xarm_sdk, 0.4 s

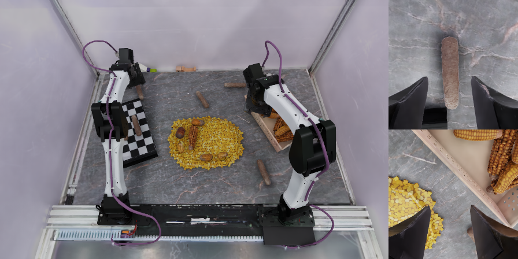R 385 -223 142, 39 -24 -89, -34 -94 10, 51. L 615 331 61, 58 14 -80, 34 -94 8, 51. Camera -153 0 959, 49 4 -87, 1 -100 -4
right.set_servo_cartesian([385.3, -223.2, 142.3, 173.4, -26.4, -16.9])
right.set_gripper_position(515)
left.set_servo_cartesian([615.1, 331.3, 60.7, 174.1, -36.4, 23.3])
left.set_gripper_position(516)

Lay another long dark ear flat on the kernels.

right.set_servo_cartesian([398.6, -298.9, 133.6, 168.3, -28.2, -18.5])
right.set_gripper_position(523)
left.set_servo_cartesian([615.0, 331.3, 61.0, 174.1, -36.4, 23.3])
left.set_gripper_position(521)
